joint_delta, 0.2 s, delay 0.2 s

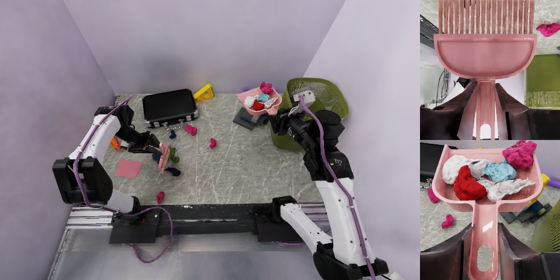R joints 8 47 65 -29 -12 -6, 274 -234 370, 92 35 -19, 36 -93 5, 26. L joints 2 88 73 -82 30 -74, 233 198 184, -8 -51 -86, 98 -20 2, 22. Camera -122 7 858, 52 -3 -86, -2 -100 2

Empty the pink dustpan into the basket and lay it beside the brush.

R370553602493482501474 L550442437482488537478
